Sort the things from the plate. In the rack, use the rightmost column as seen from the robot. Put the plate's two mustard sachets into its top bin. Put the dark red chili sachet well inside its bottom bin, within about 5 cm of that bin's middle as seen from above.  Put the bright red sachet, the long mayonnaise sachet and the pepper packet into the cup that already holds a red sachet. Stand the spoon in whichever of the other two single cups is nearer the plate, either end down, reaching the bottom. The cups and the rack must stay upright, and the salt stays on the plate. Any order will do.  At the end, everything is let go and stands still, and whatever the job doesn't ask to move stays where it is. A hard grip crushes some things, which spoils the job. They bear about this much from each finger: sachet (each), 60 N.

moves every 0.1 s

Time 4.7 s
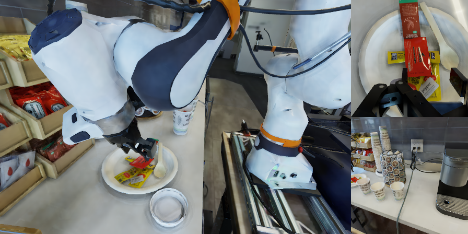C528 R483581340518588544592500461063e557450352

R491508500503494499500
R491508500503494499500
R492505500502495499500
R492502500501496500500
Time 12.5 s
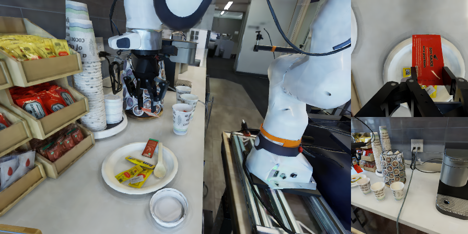C528 R485557369503600498593497464041e592441364

R524464539475504516490
R527467539476505515490
R532473536477507514490
R534477533478508514490
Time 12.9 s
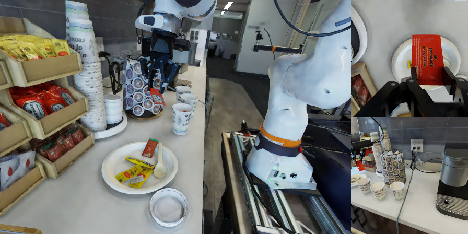C528 R491548383488596475590500457041e606442368

R528484521484506511490
R530489519485508511490
R532492518484510511490
R528496514487508509490
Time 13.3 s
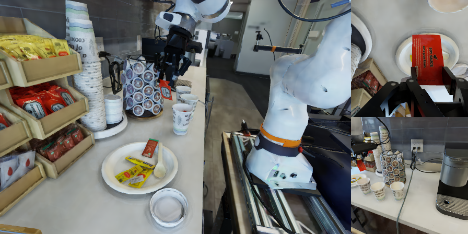C528 R498544391477590462586501449041e616445369

R532497517486510510490
R535498518486513511490
R529499512488511509490
R532503514487511510490
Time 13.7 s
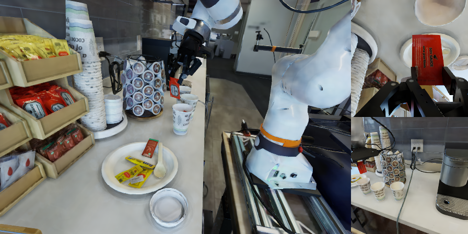C528 R506544399465583456579500439041e624448369

R533506514486512511490
R526506510489510510490
R520519504492507508490
R513530497494504506490
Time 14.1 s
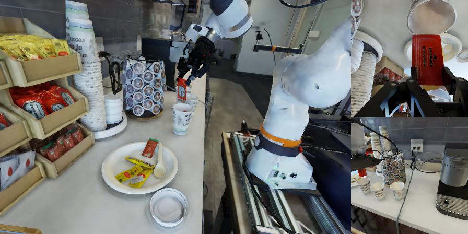C528 R513547404455575452573499431041e630450368

R507530494496502504490
R503537495498502503490
R500539496
R498540497
